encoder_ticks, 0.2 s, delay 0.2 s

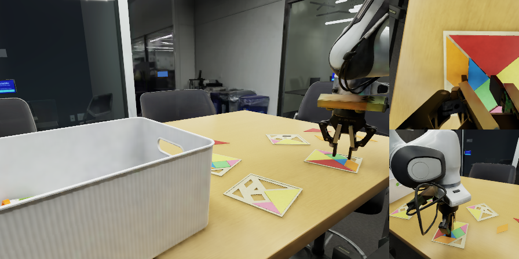R joints -37 -5 19 -156 1 152 49, 380 -128 28, 0 -1 -100, 93 37 0, 34. Camera 26 535 273, 86 -45 -26, -47 -88 -2
1626,1989,2265,271,2054,3777,2608,34

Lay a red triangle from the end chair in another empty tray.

1639,1920,2258,283,2099,3698,2574,84
